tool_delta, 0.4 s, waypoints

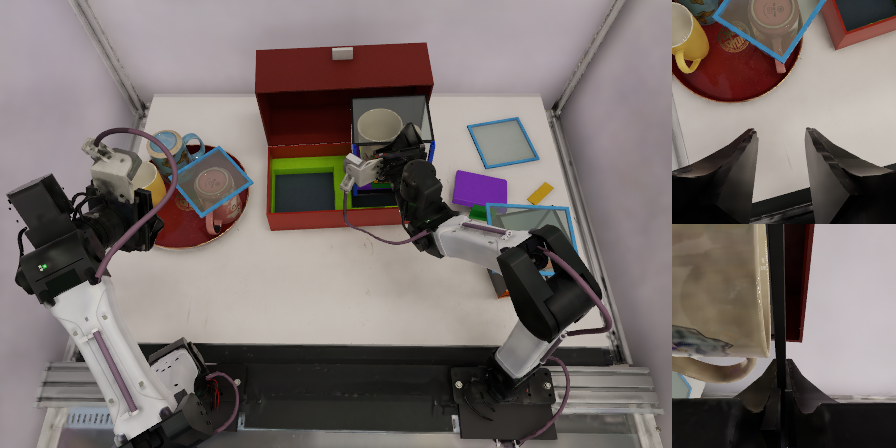R 134 734 628, -19 1 98, -2 -100 0, 2. L -326 676 390, 21 58 79, 96 1 -26, 38. Camera 981, -1 87 49, 100 1 0

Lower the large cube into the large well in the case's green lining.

R503494513498503501498 L500500499501501500501
